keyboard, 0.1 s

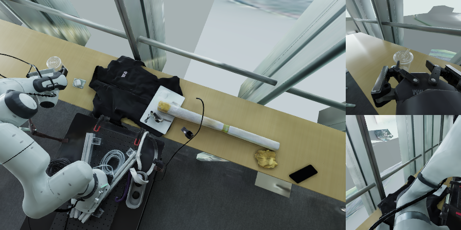R -769 1113 628, -23 39 89, 97 0 25, 88. Camera 1270, 0 96 26, 100 0 0

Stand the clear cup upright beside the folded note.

> x1
